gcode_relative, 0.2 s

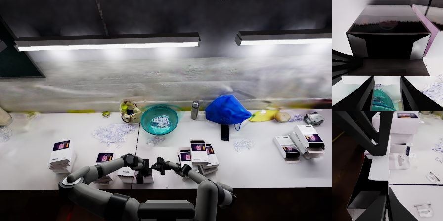R 340 118 174, -2 98 -21, 100 2 0, 2. L 328 168 221, 23 1 -97, -3 100 0, 32. Camera -90 -18 1289, 65 2 -76, 0 -100 -3

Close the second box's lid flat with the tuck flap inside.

T1 G91 G1 X0.0 Y-0.4 Z0.2 A0.0 B0.0 C0.0 S0.0
T2 G91 G1 X-1.6 Y-0.9 Z1.4 A0.2 B0.1 C-0.1 S32.1
